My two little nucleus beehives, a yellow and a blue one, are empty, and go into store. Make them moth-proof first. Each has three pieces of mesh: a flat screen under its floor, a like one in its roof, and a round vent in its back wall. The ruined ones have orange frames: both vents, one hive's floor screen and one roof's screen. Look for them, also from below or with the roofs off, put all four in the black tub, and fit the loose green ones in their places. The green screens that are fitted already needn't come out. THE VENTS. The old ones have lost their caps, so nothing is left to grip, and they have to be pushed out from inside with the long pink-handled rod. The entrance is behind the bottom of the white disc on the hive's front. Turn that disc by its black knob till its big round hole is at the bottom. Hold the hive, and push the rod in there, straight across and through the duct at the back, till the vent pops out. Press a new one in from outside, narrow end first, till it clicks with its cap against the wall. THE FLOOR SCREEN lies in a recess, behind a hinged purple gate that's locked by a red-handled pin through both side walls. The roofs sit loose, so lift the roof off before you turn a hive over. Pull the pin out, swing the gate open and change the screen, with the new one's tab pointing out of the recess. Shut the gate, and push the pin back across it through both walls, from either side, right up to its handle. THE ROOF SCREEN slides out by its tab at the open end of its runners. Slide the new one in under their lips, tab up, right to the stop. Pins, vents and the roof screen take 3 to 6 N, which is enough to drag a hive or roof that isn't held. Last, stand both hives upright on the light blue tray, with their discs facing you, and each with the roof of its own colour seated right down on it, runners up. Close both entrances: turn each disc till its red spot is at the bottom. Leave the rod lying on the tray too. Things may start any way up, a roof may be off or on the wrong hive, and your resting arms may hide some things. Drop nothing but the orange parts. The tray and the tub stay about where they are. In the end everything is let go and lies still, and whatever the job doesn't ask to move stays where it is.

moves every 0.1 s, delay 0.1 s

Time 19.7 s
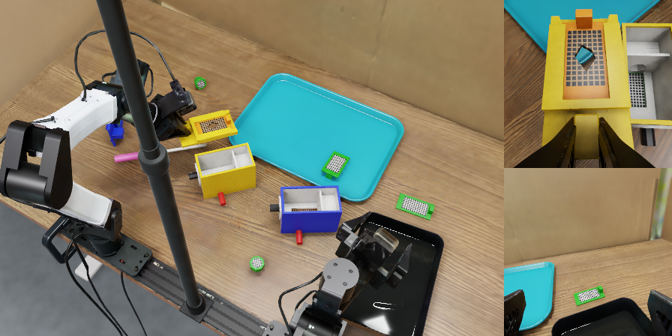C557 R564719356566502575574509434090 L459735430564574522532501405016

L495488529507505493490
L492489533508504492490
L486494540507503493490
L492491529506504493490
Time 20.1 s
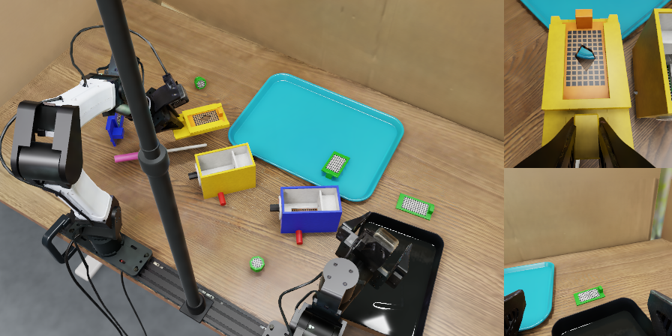C557 R564719356566502575574509434090 L454738438564574523532502405016

L492491530506504494490
L490491535507503494490
L484496541506502494490
L489494531506502494490
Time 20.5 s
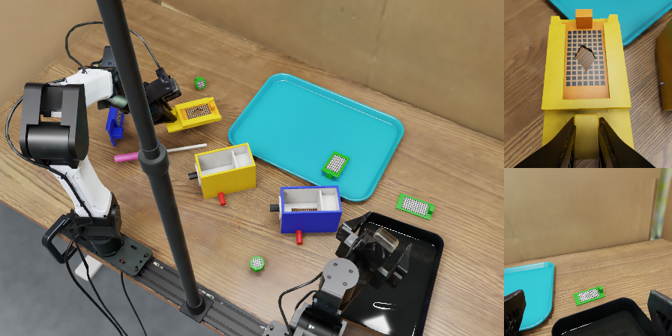C557 R564719356566502575574509434090 L447743447563574524534502406016

L489495532506502494490
L487495535506502494490
L483499540505501495490
L487505537505501494490
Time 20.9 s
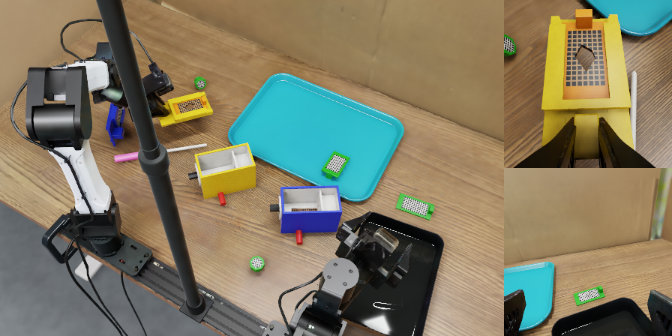C557 R564719356566502575574509434090 L442746454562575525535502406016

L494507532504502494490
L498503525504502494490
L501502515503502493490
L502500510503502493490
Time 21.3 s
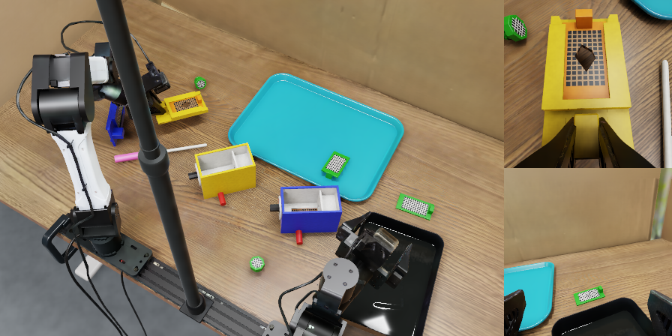C557 R564719356566502575574509434090 L439753461561575524536501407016

L502501506502502493490
L503502504501502493490
L503502502501502493490
L503503501500502493490
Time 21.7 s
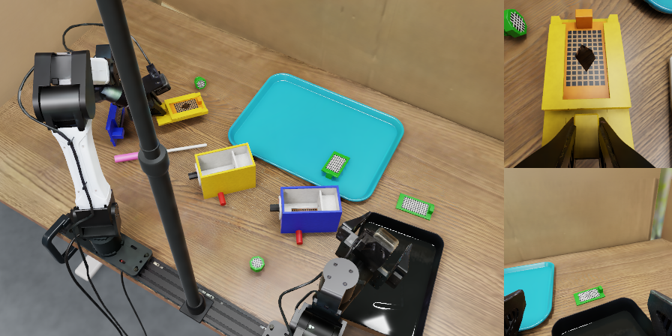C557 R564719356566502575574509434090 L439755462561575524535501406016

L503503499500502493490
L503504500501502493490
L503504501501501493490
L503502502501501493490
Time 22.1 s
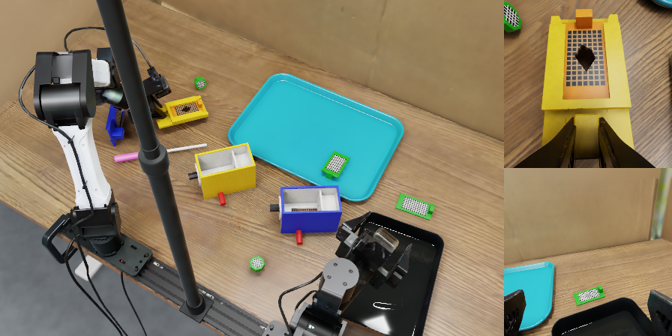C557 R564719356566502575574509434090 L439758461561576524535501406016

L503500501500501493490
L503497502501501493490
L503496502501501493490
L503496502501501493490
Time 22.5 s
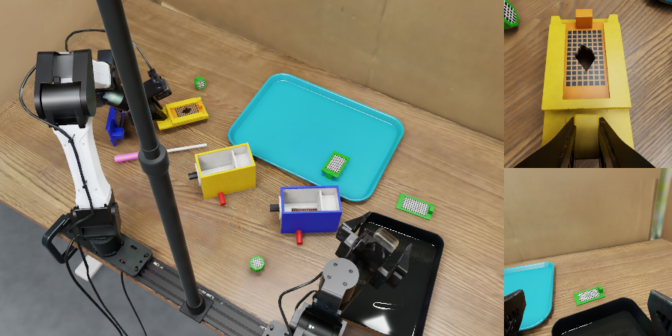C557 R564719356566502575574509434090 L439759461561576523535501406016

L503496502501501493490
L504496502501501493490
L504496501501502495490
L503496501501502496490
